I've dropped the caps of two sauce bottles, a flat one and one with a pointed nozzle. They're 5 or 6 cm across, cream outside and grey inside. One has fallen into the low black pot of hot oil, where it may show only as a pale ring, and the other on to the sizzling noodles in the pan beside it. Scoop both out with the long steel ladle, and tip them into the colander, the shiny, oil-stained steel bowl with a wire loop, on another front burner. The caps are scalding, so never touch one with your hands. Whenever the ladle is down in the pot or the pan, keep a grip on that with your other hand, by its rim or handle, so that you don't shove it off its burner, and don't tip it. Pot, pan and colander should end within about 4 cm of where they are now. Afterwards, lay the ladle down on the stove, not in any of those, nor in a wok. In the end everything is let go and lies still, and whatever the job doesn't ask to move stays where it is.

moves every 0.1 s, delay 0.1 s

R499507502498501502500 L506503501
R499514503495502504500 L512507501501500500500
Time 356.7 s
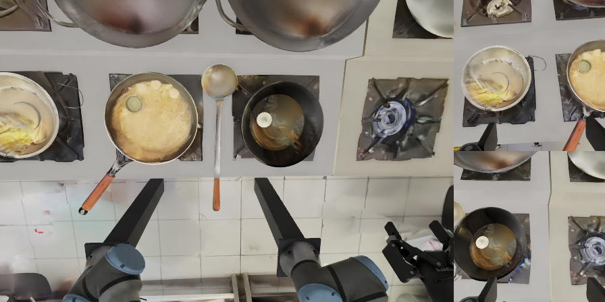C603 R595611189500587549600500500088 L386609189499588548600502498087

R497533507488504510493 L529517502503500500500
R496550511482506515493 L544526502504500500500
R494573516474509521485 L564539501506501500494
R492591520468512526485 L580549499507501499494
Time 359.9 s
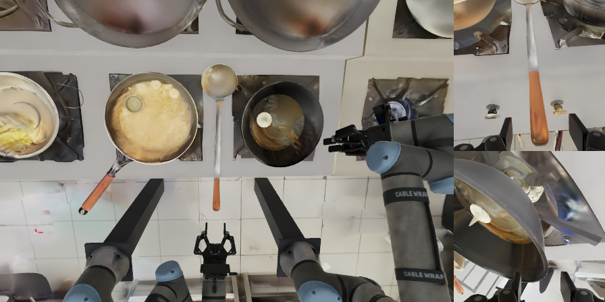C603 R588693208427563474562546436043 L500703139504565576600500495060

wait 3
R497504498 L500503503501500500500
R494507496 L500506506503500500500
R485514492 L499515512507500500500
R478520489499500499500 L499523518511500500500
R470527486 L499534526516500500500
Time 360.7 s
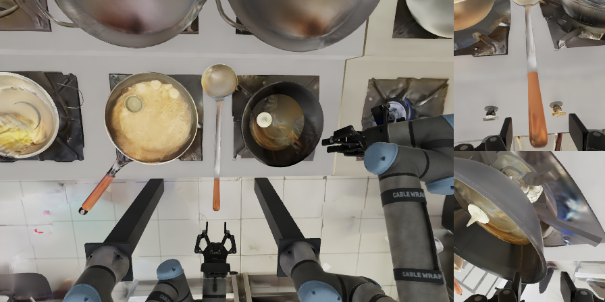C603 R587694207427563474562546436043 L500705140504563577600500495060

R465531484 L499541532520500500500
R466530485 L498545534519500500500
R468528487 L497545534518500500500
R475522490 L496542531514500500500
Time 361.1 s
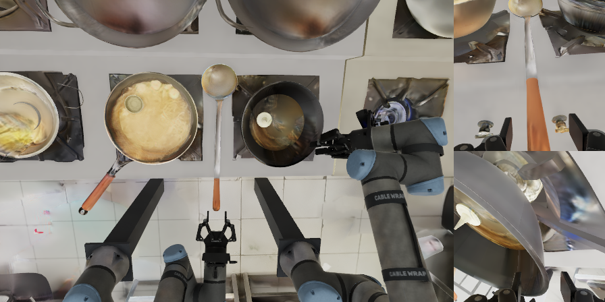C603 R579702203428564473563545436043 L501715148505550587600500494060

R481516492 L496538528510499500500
R487510495 L497532523506499500500
R492506497 L498526520504499500500
R495504499 L498519515
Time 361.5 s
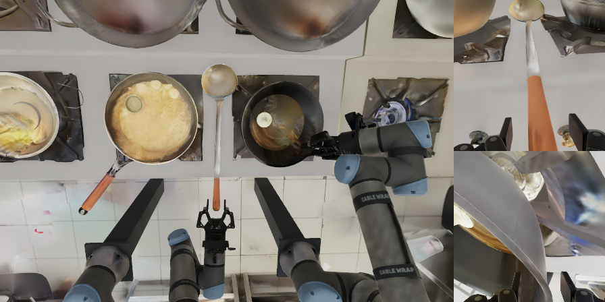C603 R574706202428564473563545436043 L501724154505543590600500495060

R497502500 L499514511
R498501500499500500460 L499509507500500501460
R498501500500500500460 L499506504500500501460
R499500500500500500460 L499503503500500500460
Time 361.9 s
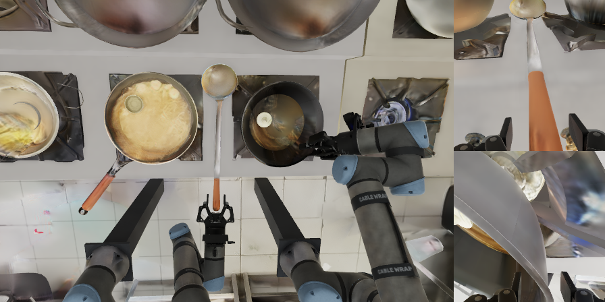C603 R574706202428564473563545436043 L501726156505542591600500495060

L500502502
R500500500500500500474 L500501501500500500460
R501500500500500500489 L500501501500500500469
R501500500500500500493 L499501500500500500475
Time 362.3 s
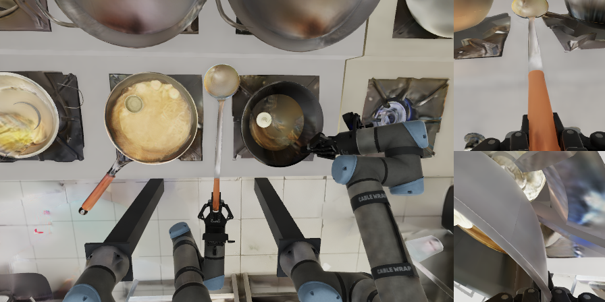C603 R573706202427563473563545436007 L501727157505542591600500495025

R501500500500500500493 L499501500500500501475
R501500500500500500493 L499501500500500501475
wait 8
L500493499499500500490
L500486498498500500490
L500465496496500500490
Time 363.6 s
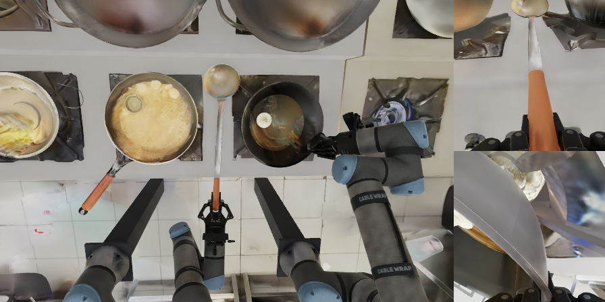C603 R574706202427563473563545436007 L501727157504542591600501495025

L500446495495500500490
L499421493492500500490
L499403492491500500490
L498390491489500500490
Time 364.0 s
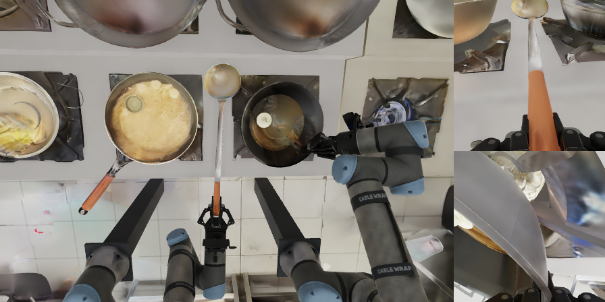C603 R574706202427563473563545436007 L501713156504547588600501495025

L497383491489500500490
L498380492488500499490
L499379493488499499490
L509380499486498497490
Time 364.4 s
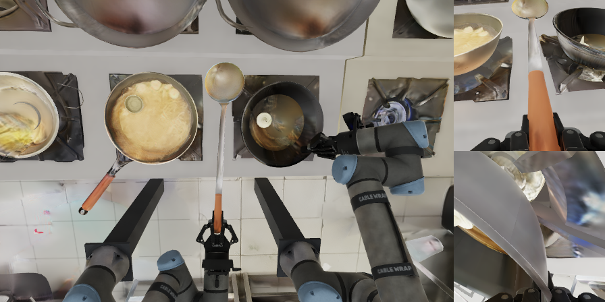C603 R574706202427563473563545436007 L502689154504554584600501495025

L519381506485496494490
L533384514482494491490
L544387520481492489490
L552389525479490487490
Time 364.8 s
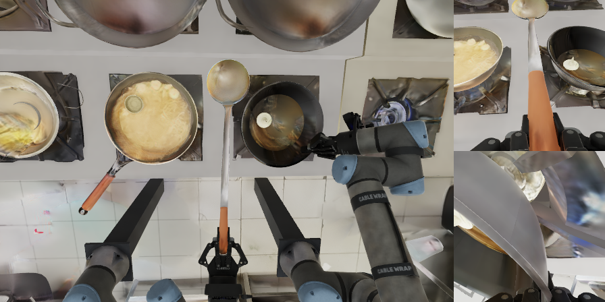C603 R574706202427563473563545436007 L507662156504564577600497497025

L556390527478489485490
L558390528476488484490
L559390529475488483490
L559391530473487482490
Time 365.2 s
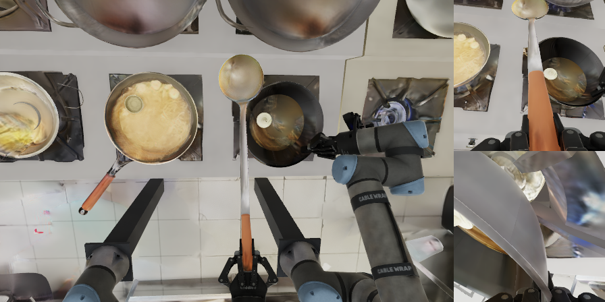C603 R574706202427563473563545436007 L521636162506577564599486508025

L559392530471486481490
L558394531469485479490
L556396531467483478490
L553403528462481475490
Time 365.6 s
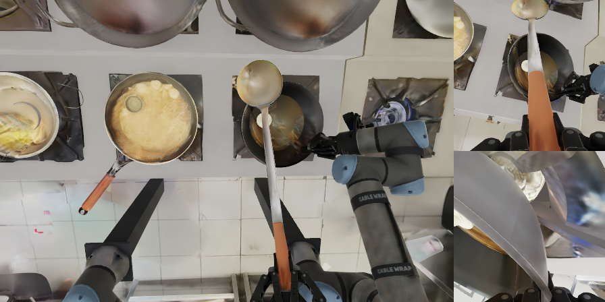C603 R574706202427563473563545436007 L536610170513588545594475523025

L550411526459480473490
L541432518460480474490
L532450511462482475490
L521469505470485480490
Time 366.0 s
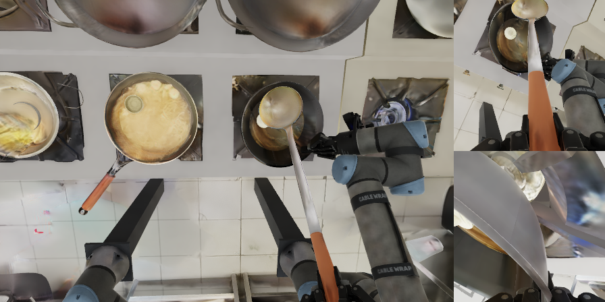C603 R574706202427563473563545436007 L550588176529595514581468550025

L514483501477489485490
L508491500486493490490
L504495499492496495490
L502497499496498497490
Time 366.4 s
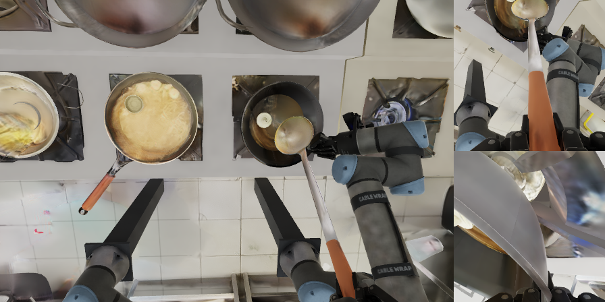C603 R574706202427563473563545436007 L553584177538592501573469562025

L500498499
hold
hold
hold
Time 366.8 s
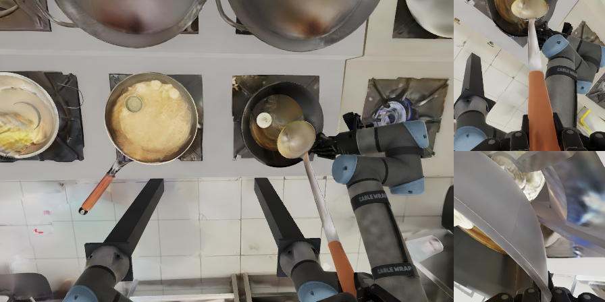C603 R574706202427563473562545436007 L553584177540592499571470563025

hold
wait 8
L502505499
L503510498
L507524496501500501490
